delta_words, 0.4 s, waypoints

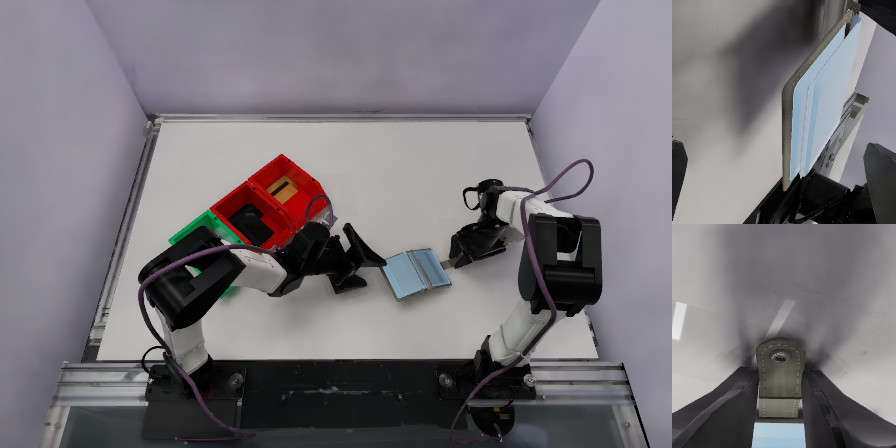R 299 935 451, -2 100 2, 36 3 -93, 20. L 80 890 400, 82 49 31, 45 -87 19, 86. Camera 948, 0 86 51, 100 0 0

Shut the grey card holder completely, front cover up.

R left 1 up 9 near 6 tipaway 6 tipleft 3 close 12 L right 7 down 6 away 7 tipaway 0 close 1
